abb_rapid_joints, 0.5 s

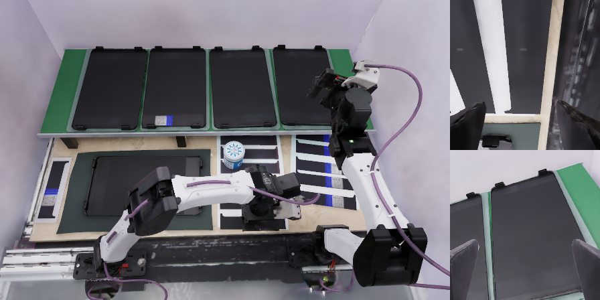R joints -1 63 50 10 10 14, 395 -334 305, 98 -20 -7, -21 -95 -22, 90. L joints -76 123 102 -61 -1 16, 108 -92 57, 3 -12 -99, -100 4 -3, 68. Camera -180 19 963, 49 -6 -87, -6 -100 3
T_ROB_R: MoveAbsJ [-1.4,62.8,49.7,9.9,10.2,13.7], vmax, fine, tool0;
T_ROB_R: g_MoveTo 89.6;
T_ROB_L: MoveAbsJ [-76.4,123.2,101.7,-61.4,-0.8,16.2], vmax, fine, tool0;
T_ROB_L: g_MoveTo 68.0;

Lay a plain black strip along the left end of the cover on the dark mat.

T_ROB_L: MoveAbsJ [-76.2,128.3,102.8,-61.8,-0.7,16.1], vmax, fine, tool0;
T_ROB_L: g_MoveTo 66.9;
